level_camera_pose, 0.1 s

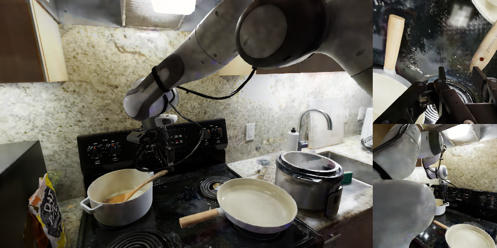R -84 348 668, 23 97 -5, -58 18 80, 40. Camera 584, -1 25 97, 100 3 0
R479587417523597495442518580040

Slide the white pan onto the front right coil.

R490590417523597495427521566040
